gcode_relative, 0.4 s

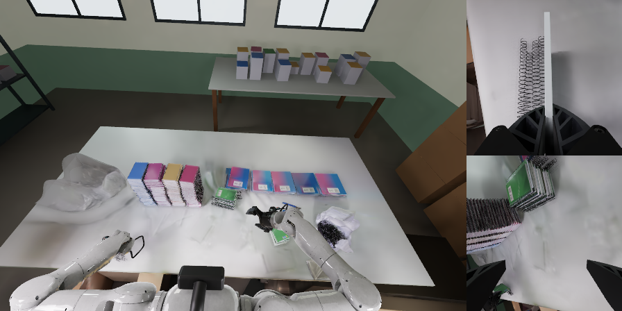R 410 -188 226, 36 61 -71, -36 -61 -71, 88. L 289 543 59, 16 47 -87, 94 -33 0, 6. Camera -57 -70 1206, 69 0 -72, 3 -100 3

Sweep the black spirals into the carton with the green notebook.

T1 G91 G1 X0.0 Y0.0 Z0.0 A0.0 B0.0 C0.0 S89.8
T2 G91 G1 X-41.2 Y11.3 Z1.1 A0.4 B0.3 C14.2 S3.0
